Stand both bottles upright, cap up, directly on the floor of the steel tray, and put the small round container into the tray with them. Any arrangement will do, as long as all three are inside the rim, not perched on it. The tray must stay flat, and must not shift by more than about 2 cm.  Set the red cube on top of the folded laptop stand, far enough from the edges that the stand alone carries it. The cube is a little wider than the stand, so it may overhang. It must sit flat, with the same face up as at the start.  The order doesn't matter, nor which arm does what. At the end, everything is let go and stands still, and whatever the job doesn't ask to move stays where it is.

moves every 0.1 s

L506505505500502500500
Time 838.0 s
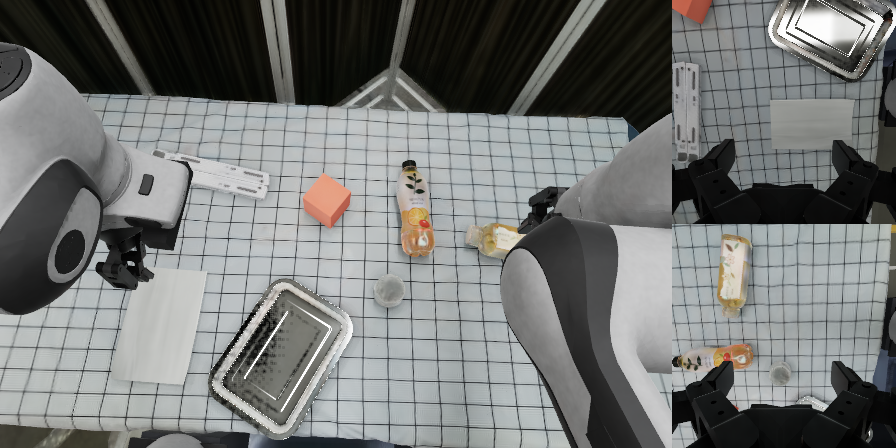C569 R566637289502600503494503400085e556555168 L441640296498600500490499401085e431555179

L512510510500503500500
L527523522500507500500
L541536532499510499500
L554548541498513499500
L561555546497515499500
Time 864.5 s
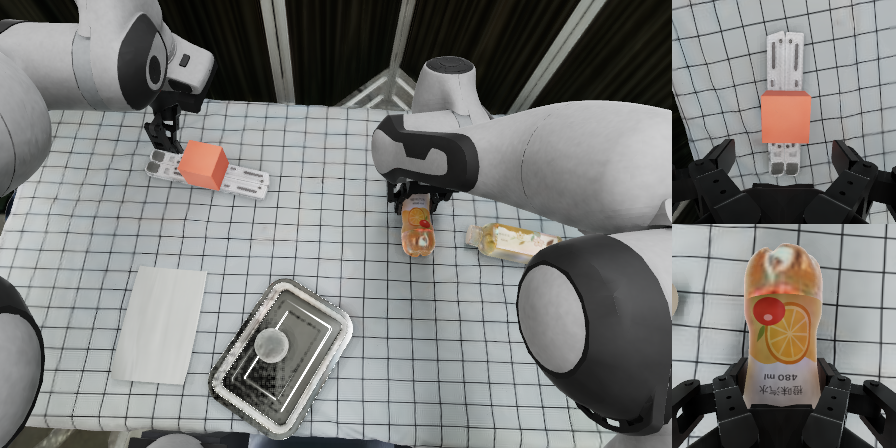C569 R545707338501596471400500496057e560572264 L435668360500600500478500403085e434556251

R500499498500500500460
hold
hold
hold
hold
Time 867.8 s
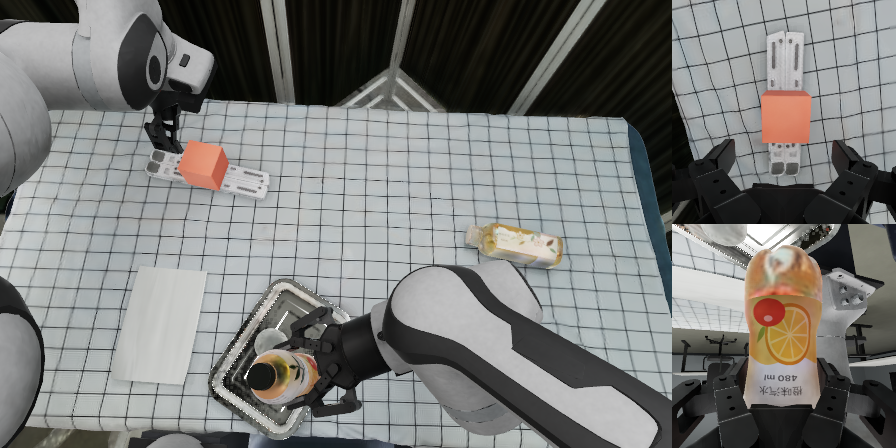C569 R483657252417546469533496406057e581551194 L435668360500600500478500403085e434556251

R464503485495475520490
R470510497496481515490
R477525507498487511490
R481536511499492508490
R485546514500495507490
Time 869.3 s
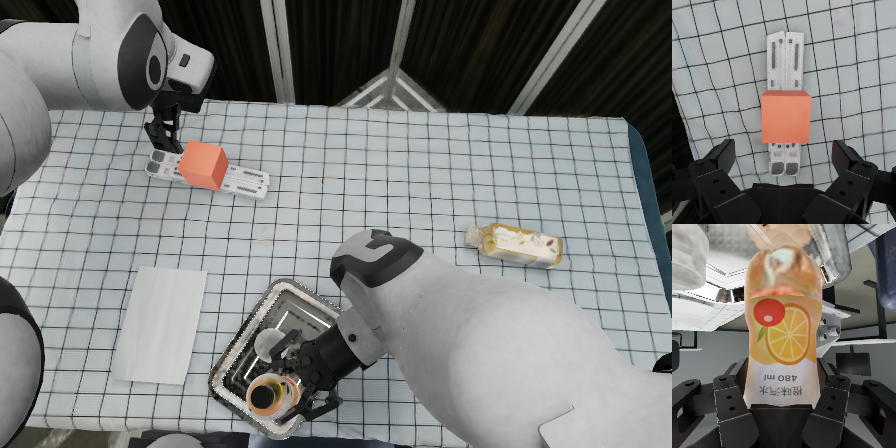C569 R477686246421532448554497416057e537555233 L435668360500600500478500403085e434556251

R487496508500499506490
R487495507500500506490
R487496507500500505490
R490498507501500504490
R494499505
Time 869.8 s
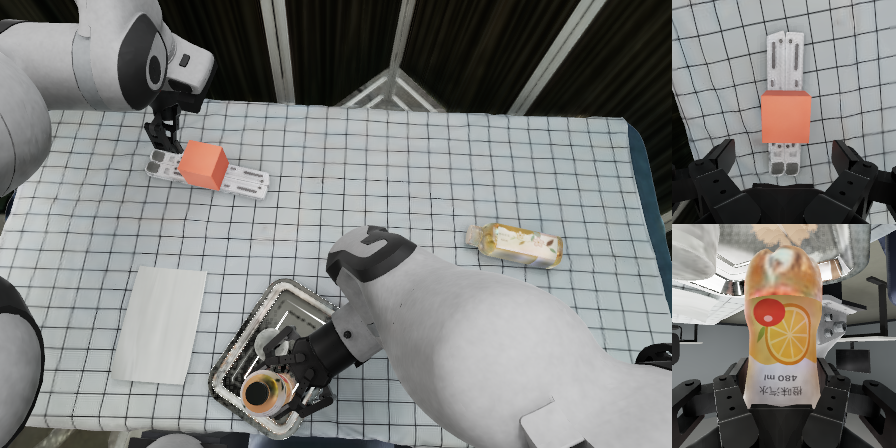C569 R474685248420530448554499416057e535556234 L435668360500600500478500403085e434556251

R497500503
hold
hold
R502499500
R502498500
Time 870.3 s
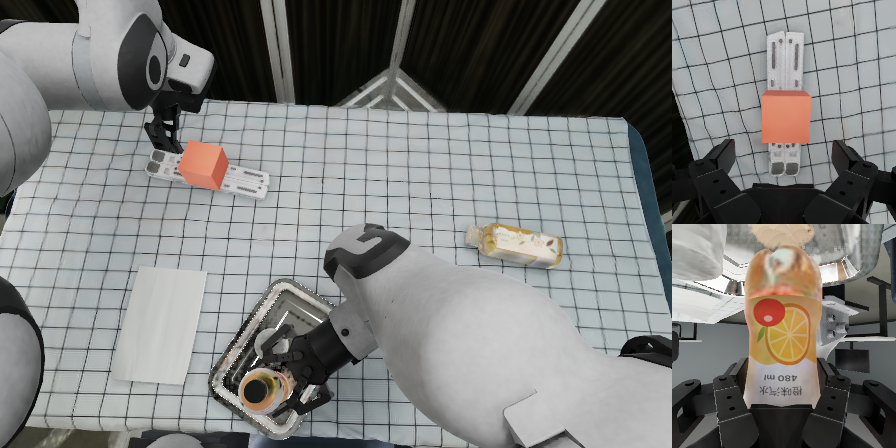C569 R473685248420529448554500416057e534556234 L435668360500600500478500403085e434556251

R501498500
R501498499
R501498498
R501498498
R501498498
R501498499
R501500499
R501502499
R501502499500500500528
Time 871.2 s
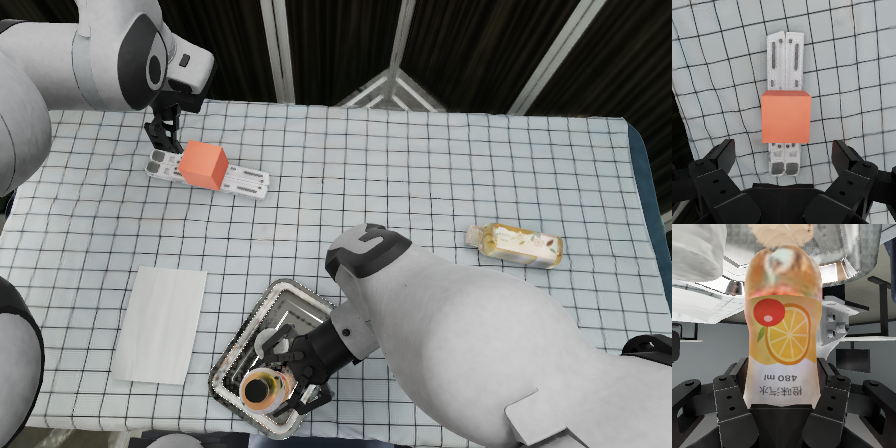C569 R473685248420529448554500416057e534556235 L435668360500600500478500403085e434556251

R501501500500500500528
R501501500500500500528
R501502501500500500522
R510503507501500498513
R518501511
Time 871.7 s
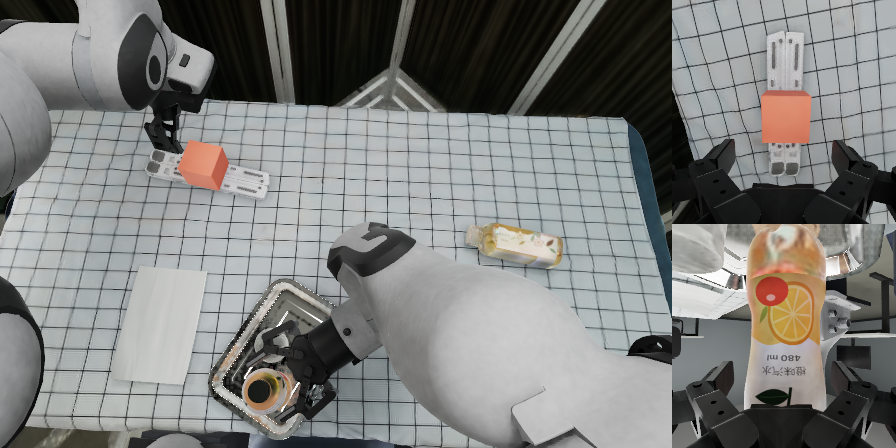C569 R473684249419527448554500416085e536556234 L435668360500600500478500403085e434556251

R537490523502500497500
R553480534502501496500
R567473545505505491500
R573470551507508486500
R577480553510512479500
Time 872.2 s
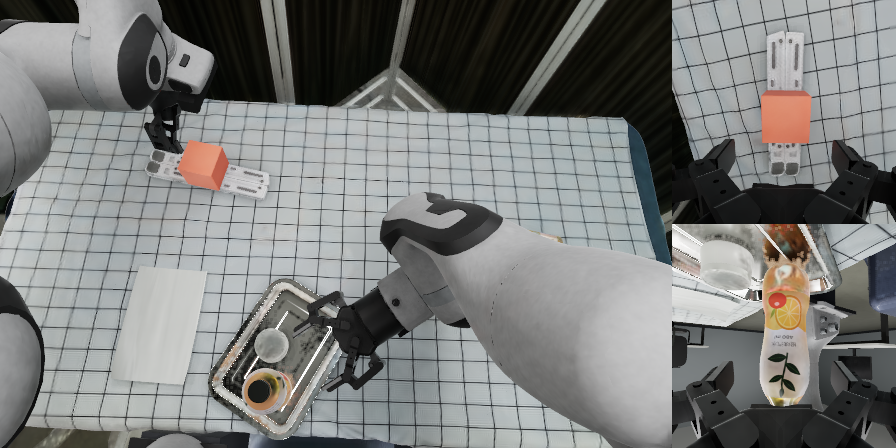C569 R494678262420536453551501414085e549552231 L435668360500600500478500403085e434556251

R577490552512516474500
R577500550513518469500
R577506548513520467500
R578508548513521465500
R578509549512521465500
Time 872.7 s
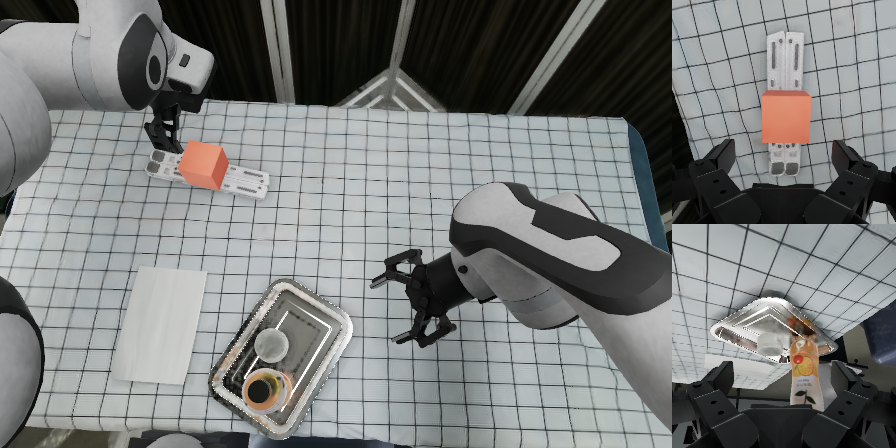C569 R525679281434571477532500405085e568548214 L435668360500600500478500403085e434556251

R579509550510522463500
R578510551509522461500
R579511553507522460500
R579511554506522459500
R580513556503522459500
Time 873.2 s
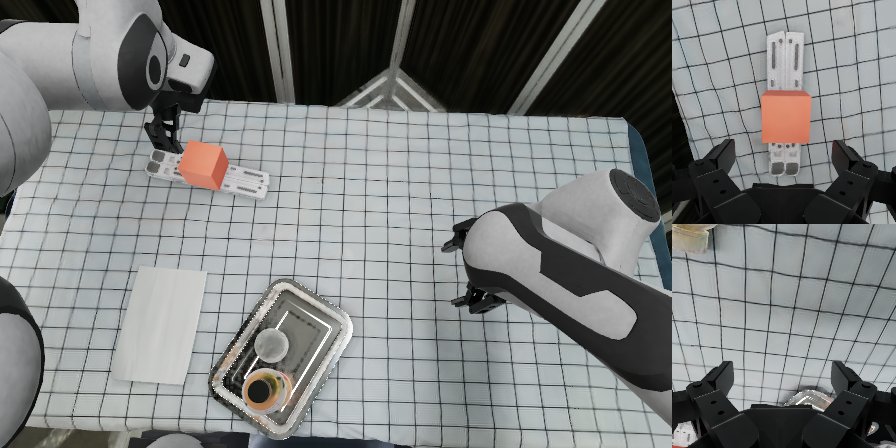C569 R555681298471596498507500400085e569548208 L435668360500600500478500403085e434556251

R581515559501522458500
R581520561498522459500
R580524563497521460500
R566525557497518466500
R552524551497514472500
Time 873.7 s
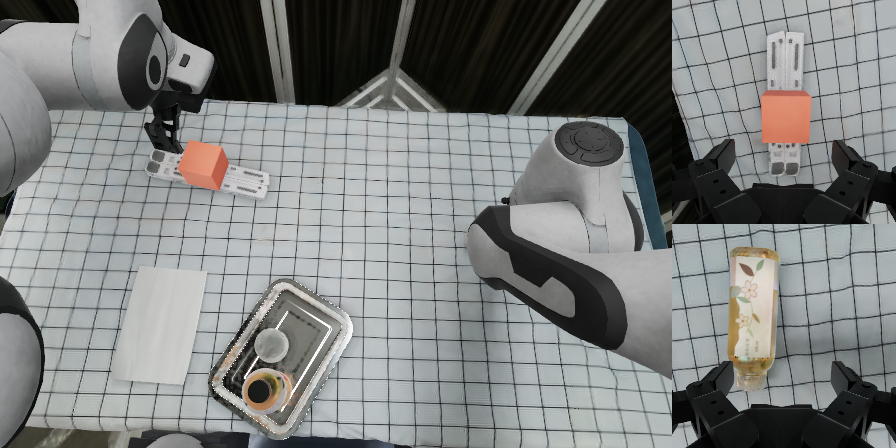C569 R584685313516599496482499402085e563549224 L435668360500600500478500403085e434556251

R531519537498509482500
R517512526498505489500
R508506518500503493500
R503502514500502495500
R501500512501501496500
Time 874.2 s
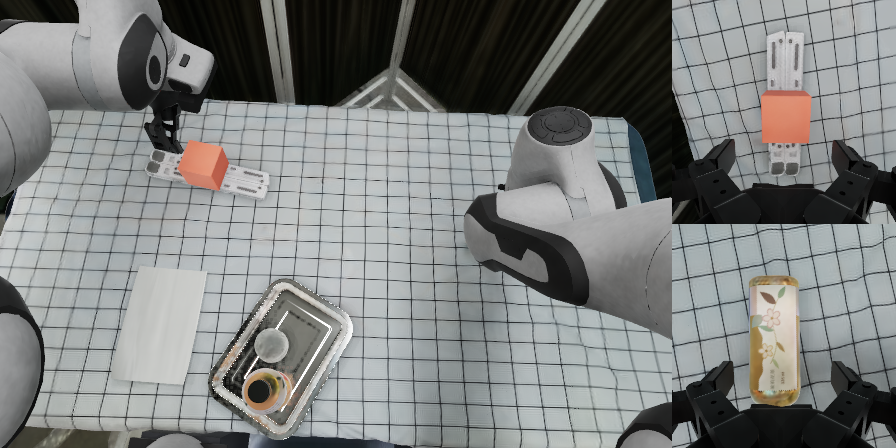C569 R590689318526596492477499403085e560552235 L435668360500600500478500403085e434556251

R500500511501501497500
R499501509
R498502506
R498502503
hold
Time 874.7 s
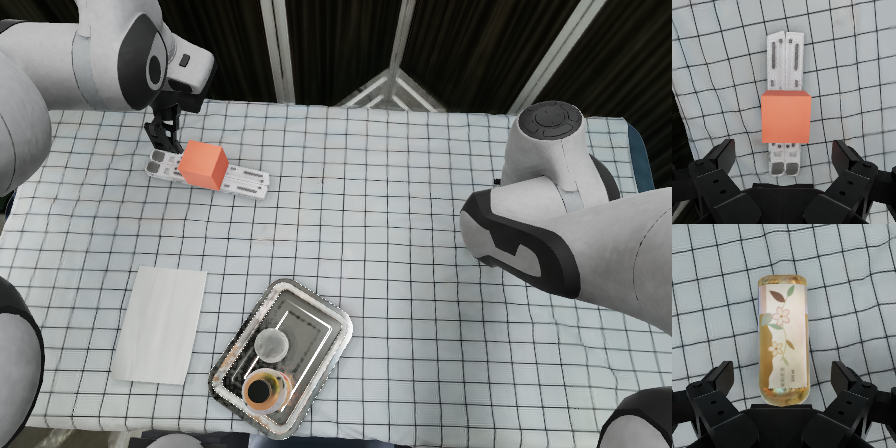C569 R590689321528596493476500403085e559553236 L435668360500600500478500403085e434556251

hold
hold
R502499499
R502499499
R502499499
R501499499
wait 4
R502513498500498500500
R505528497500496500500
R509543496500496500500
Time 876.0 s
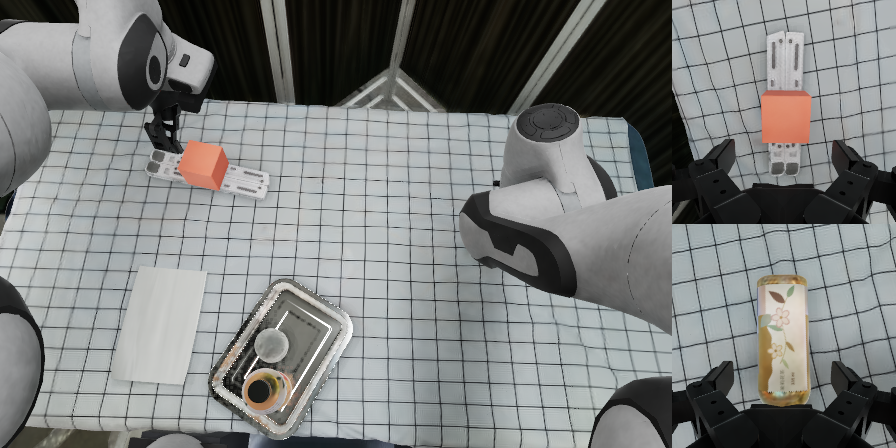C569 R590691320529596493476500403085e559554238 L435668360500600500478500403085e434556251

R513554496500496500500
R514551497500497501500
R513543499
R508528501
R503516504
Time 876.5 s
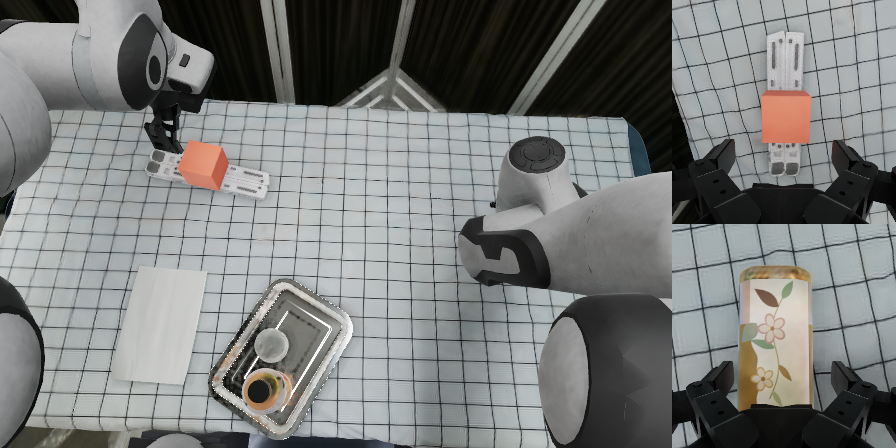C569 R595705318530595492478499403085e557559248 L435668360500600500478500403085e434556251

R500508506
R499505507
R499504506
R499505505
R499505504501499501460
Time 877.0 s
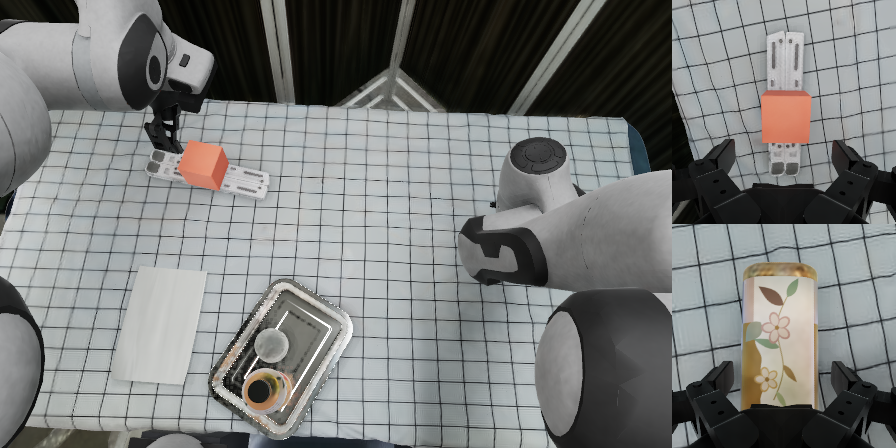C569 R595706319529596493478500402084e557560249 L435668360500600500478500403085e434556251

R500504502501499501460
R500503501500500500460
R500502501500500500460
R499500501500500500460
R499500500500500500460
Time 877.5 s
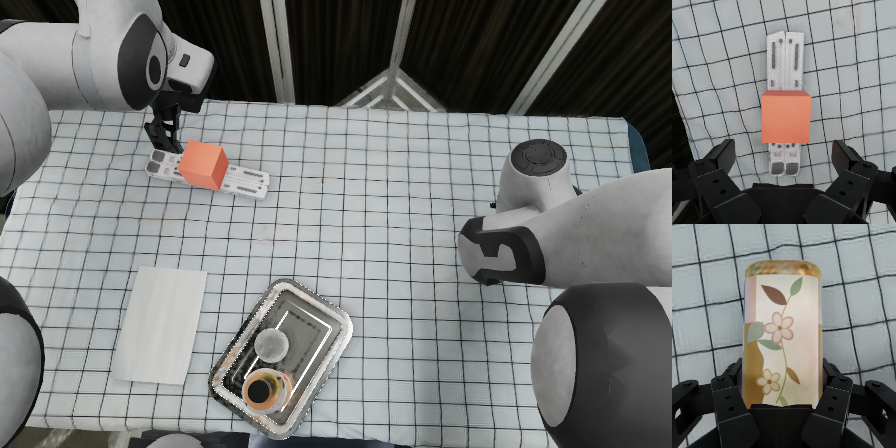C569 R595707319529596494479500402059e557560250 L435668360500600500478500403085e434556251

R499500500500500500460
R498491500500500501460
R497482500
R490461497501497506490
R483440494502495510490
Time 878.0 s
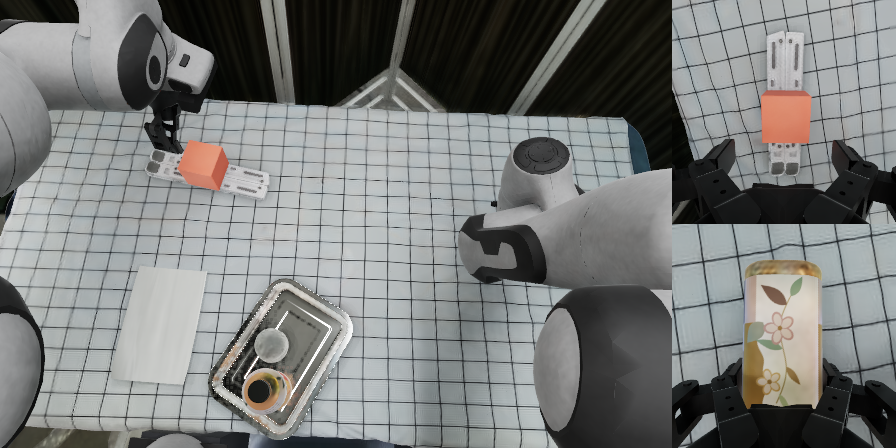C569 R594705320527596495480500402059e557559247 L435668360500600500478500403085e434556251

R468423485503491519490
R456413476503488526490
R438423463503485532490
R426437454502484535490
R416455448501483536490
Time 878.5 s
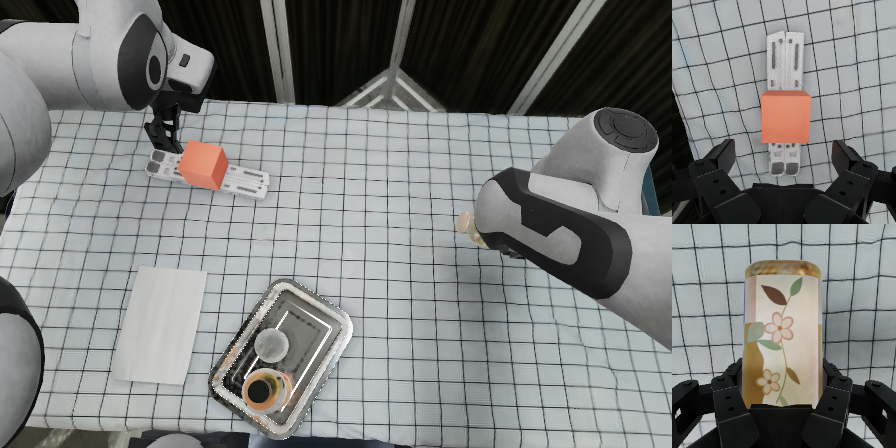C569 R578682316495600500494499400059e563549225 L435668360500600500478500403085e434556251

R411469447500482536490
R408478448498482535490
R408483449497482534490
R410486451496483534490
R412487452495483534490
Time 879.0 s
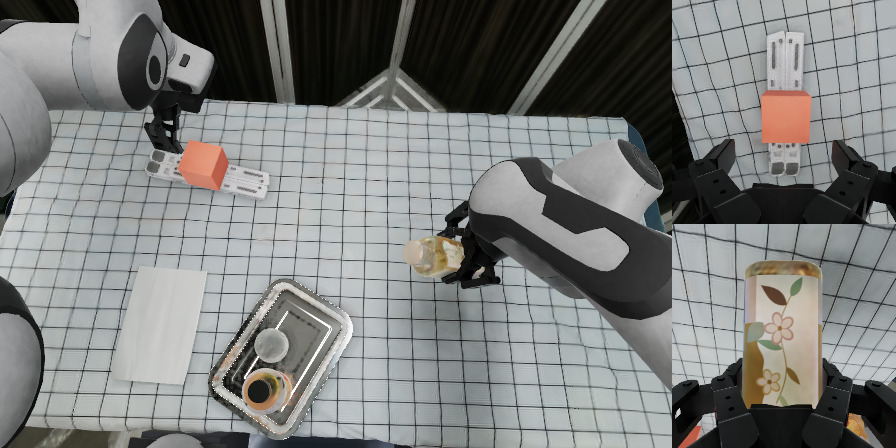C569 R546678301455589492515499401059e565547214 L435668360500600500478500403085e434556251

R413488452493484533490
R414488453492484533490
R415490454490483533490
R416492455488483532490
R417494456486483532490
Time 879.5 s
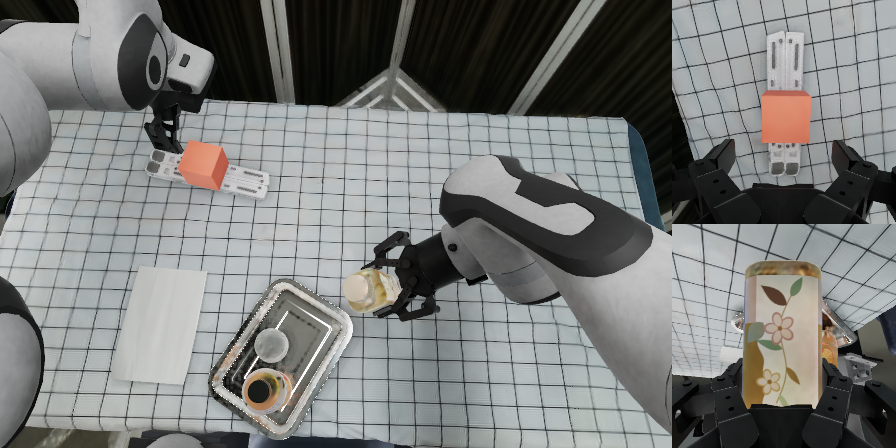C569 R514675286427563474534501406059e561548220 L435668360500600500478500403085e434556251

R418494459485482531490
R431495468486484527490
R444496474487485523490
R463496484490489517490
R478495490492492512490e484513527
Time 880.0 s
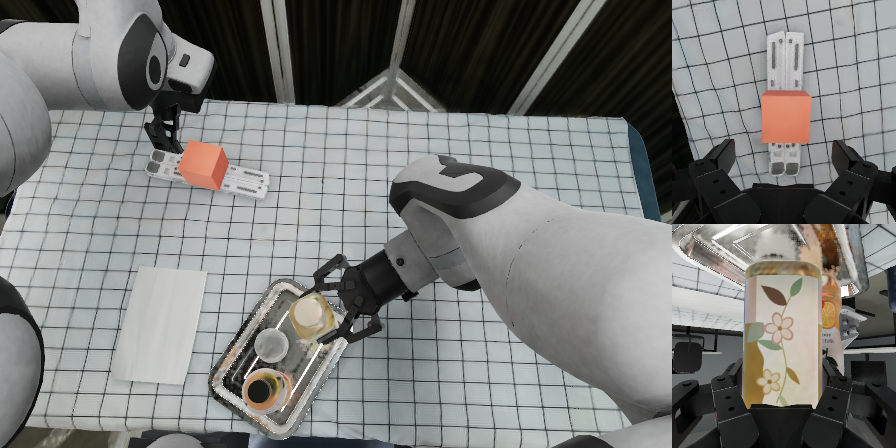C569 R492677276418536455548501412059e548554237 L435668360500600500478500403085e434556251

R488494494494495508490e493508517
R493491495495496506490
R496498495496498505490
R497507495497498505490
R497514494497498504490
